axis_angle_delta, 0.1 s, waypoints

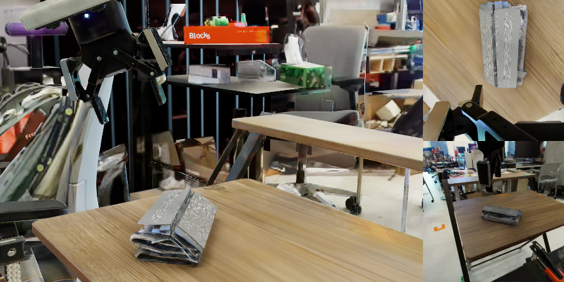R 531 200 181, 27 -20 -94, -70 64 -33, 88. Camera 213 -483 296, 54 82 -20, 83 -55 0

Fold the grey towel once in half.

position: -0.7 0.1 -1.2; rotation: -0.34 0.85 -0.41 2.4; gripper: 8.8
